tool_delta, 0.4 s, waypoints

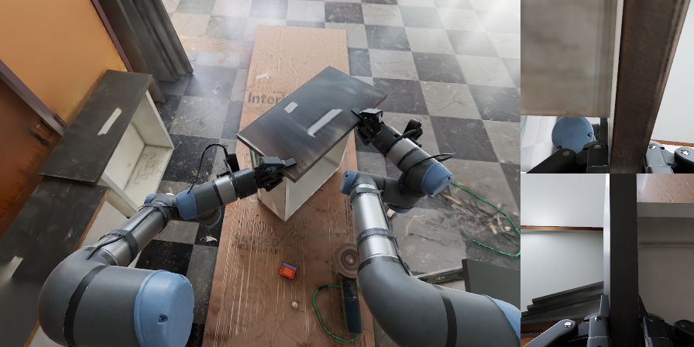R 302 625 573, -46 15 87, 10 99 -12, 22. L 87 625 383, 92 -4 38, -9 -99 12, 22. Camera 1091, 0 87 50, 100 0 0

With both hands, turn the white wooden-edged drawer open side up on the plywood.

R510490500495501498478 L506506508498502495478
